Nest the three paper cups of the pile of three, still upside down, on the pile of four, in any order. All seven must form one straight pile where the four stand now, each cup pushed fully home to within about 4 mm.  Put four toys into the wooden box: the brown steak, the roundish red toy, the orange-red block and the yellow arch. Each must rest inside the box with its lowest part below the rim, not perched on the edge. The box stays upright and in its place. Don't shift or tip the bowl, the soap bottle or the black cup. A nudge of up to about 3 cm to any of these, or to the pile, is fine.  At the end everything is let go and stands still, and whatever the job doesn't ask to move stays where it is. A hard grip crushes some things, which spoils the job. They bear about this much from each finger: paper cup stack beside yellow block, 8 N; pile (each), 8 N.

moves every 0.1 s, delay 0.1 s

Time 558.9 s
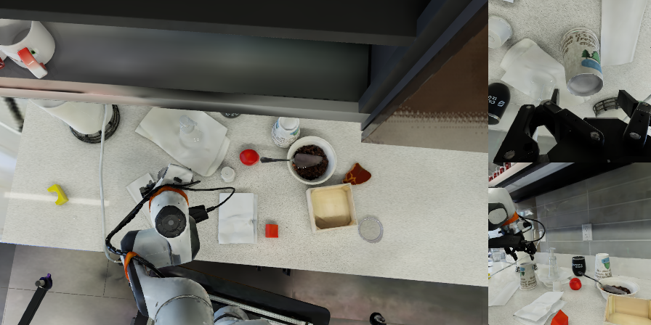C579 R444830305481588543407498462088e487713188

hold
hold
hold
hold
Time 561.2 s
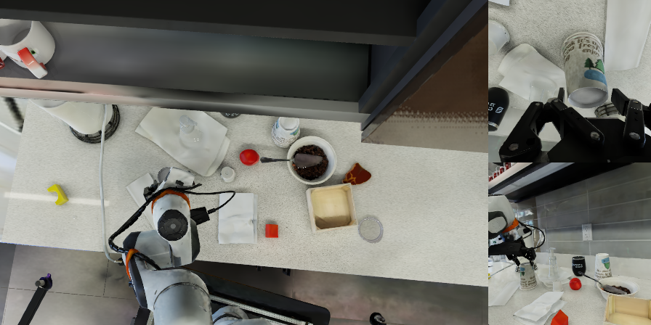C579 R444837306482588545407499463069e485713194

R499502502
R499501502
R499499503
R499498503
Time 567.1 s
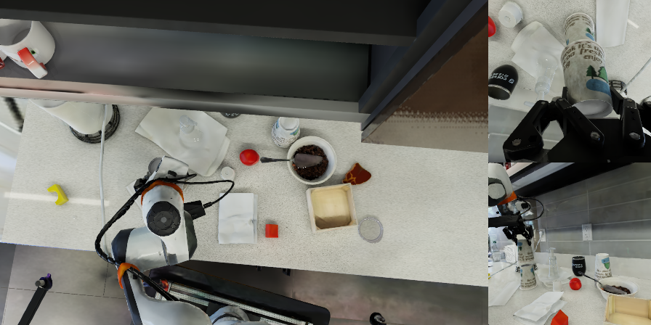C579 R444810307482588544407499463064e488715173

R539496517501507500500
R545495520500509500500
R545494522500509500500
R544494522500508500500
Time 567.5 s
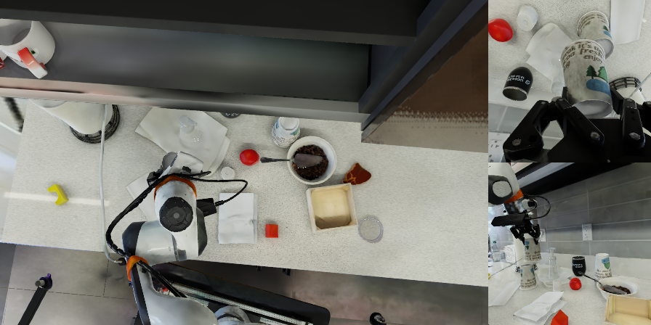C579 R457808312486588546404499472064e488715173

R543495522499508501500
R542497523499508501500
R543498524499508500500
R543499525498508500500
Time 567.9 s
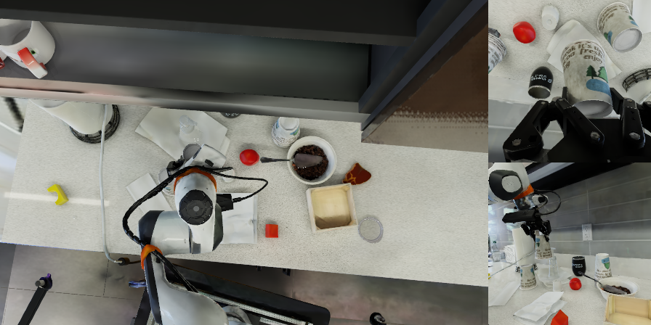C579 R469806316490587548402499481064e487715174

R543500526498508500500
R543500526498508500500
R543500527498508500500
R542500527498509500500
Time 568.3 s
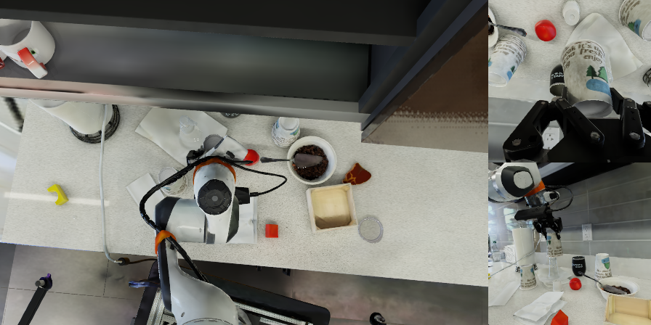C579 R484804322495587549400500491064e487714179

R542500527498509501500
R543501527498509501500
R543501527498509501500
R544501528498509500500
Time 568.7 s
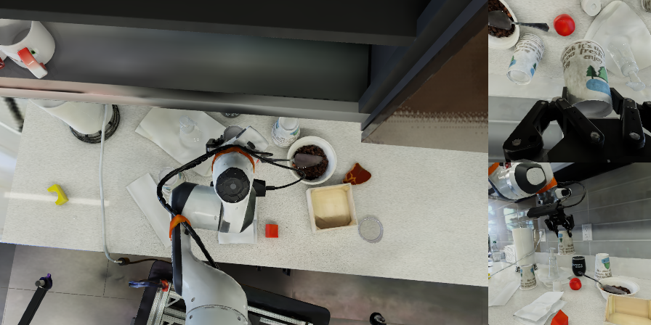C579 R496802328499587549400499500064e487713184

R544501528499509500500
R543502528499509501500
R544503528498509501500
R544504528498509501500
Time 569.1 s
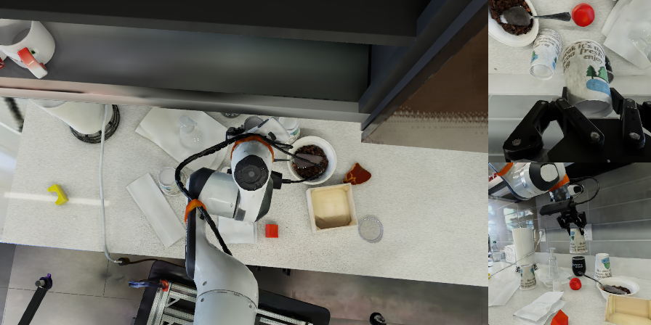C579 R509801334504587549400499510064e488713191

R545504529498509501500
R542505528498509501500
R537506526498508500500
R531506523499506500500
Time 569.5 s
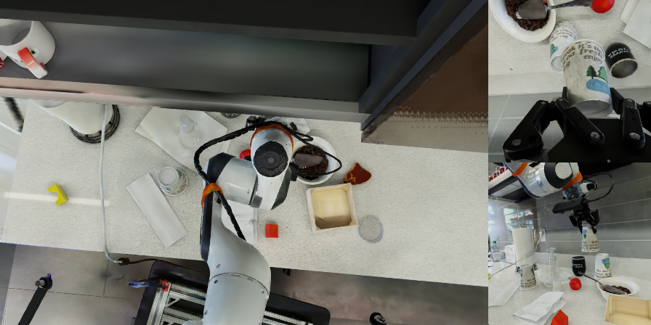C579 R522800339509587548402499519064e490713198

R525506520499505500500
R520506517499504501500
R517506514499503501500
R513508512
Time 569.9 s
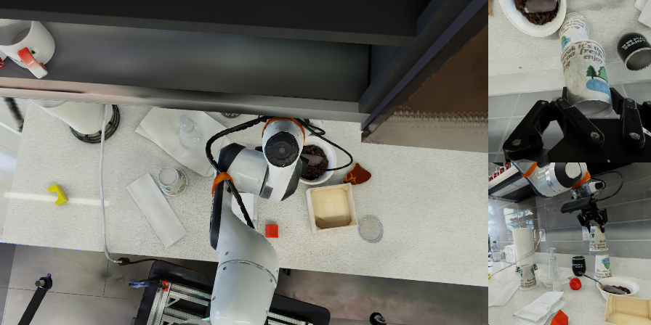C579 R530800343511587547403499525064e492713203

R510511510498502500500
R508513510
R506513509
R505513508
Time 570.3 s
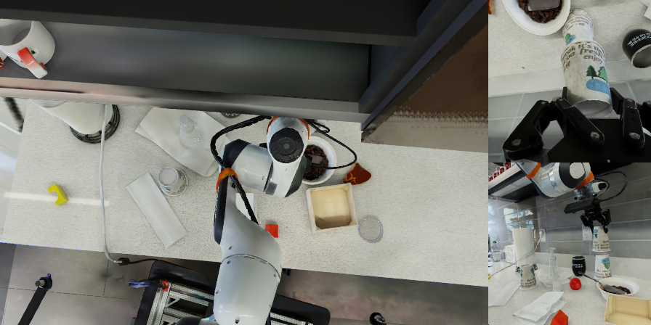C579 R533801345512588547404499527064e493714206

R504514507
R503512506
R502510506
R502508506
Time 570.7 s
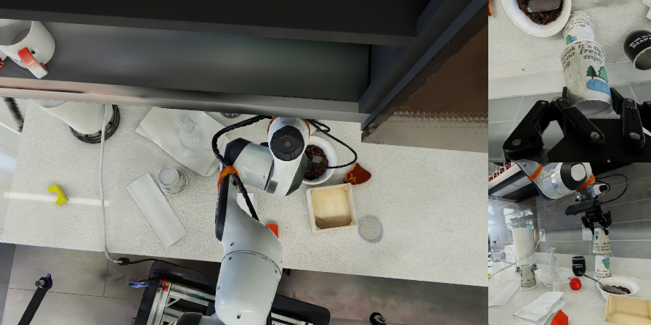C579 R533803345512588546404499527064e493714207

R502506506
R502506506
R502506506
R502506506
R502504506
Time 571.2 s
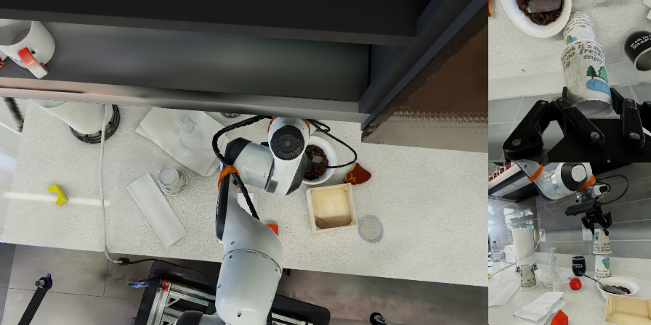C579 R534803345512588545404499527064e494714208

R501502504
R500500503
hold
R498499500
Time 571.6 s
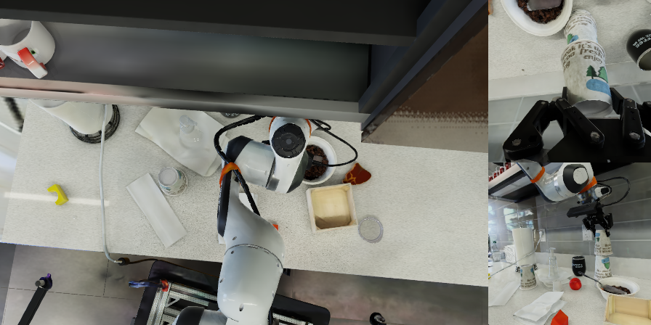C579 R534805347512588545404500527064e494715210

R498499499
hold
hold
R500500498
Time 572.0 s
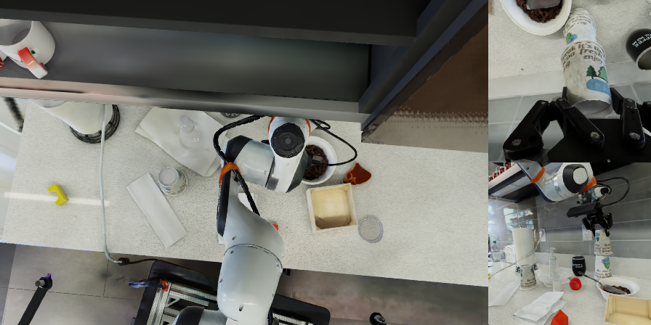C579 R534804347512588546404500527064e494715210

R500500498
R500500498
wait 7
R499500497
R498501495
R498503496
R498505497
R499507498
R499508499
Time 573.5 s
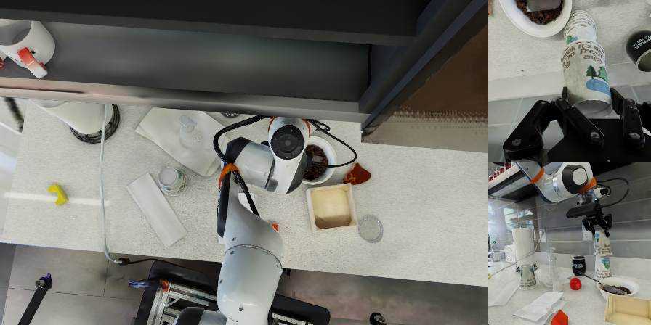C579 R534806346512588546404500527064e494714209

R499509500
R500510501
R500511501
R500511502
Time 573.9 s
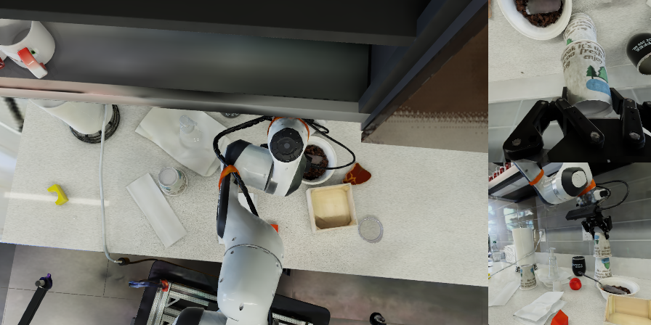C579 R534808345512588546404500527064e494714210

R500511504
R501512505
R501513506
R501513507
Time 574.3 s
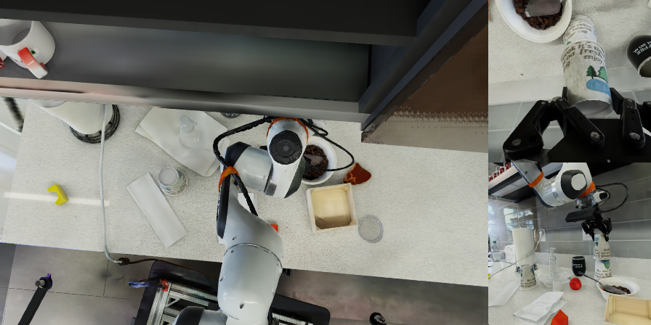C579 R533810345512588546404500527064e494715210

R501513507
R501513507
R501513507
R501513506
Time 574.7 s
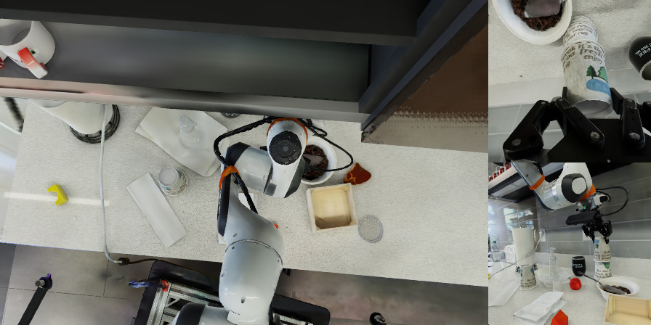C579 R533813345512588546404500527064e495715211

R501513506
R501513506
R501513507
R501513507
